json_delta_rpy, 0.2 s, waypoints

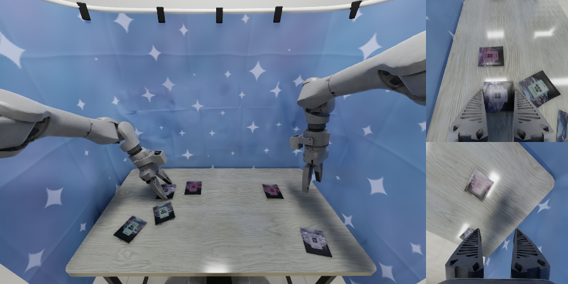R 357 -396 114, -20 -14 -97, 56 -83 0, 97. L 422 244 17, 0 -39 -92, -100 1 0, 84. Base. Camera -120 23 597, 87 -1 -50, -1 -100 0

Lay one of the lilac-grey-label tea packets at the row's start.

{"right": {"position": {"x": 0.0, "y": 0.0, "z": 0.1}, "rotation": {"roll": 0.1, "pitch": 0.6, "yaw": -0.2}, "grip": 0.82}, "left": {"position": {"x": 2.0, "y": -0.4, "z": 2.0}, "grip": 0.81}}
